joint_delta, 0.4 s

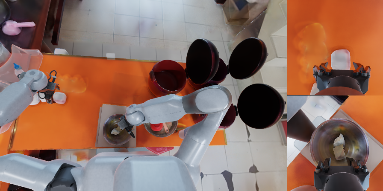R joints 63 74 -105 127 64 -26 -27, 231 12 87, -10 16 -98, 76 65 3, 54. L joints 124 22 -71 -91 -9 7 65, 430 458 63, 1 1 -100, -99 15 0, 88. Camera 154 25 1076, 28 -14 -95, -1 -99 15

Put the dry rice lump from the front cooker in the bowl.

R641430549508534516355536 L385473476473505499633501
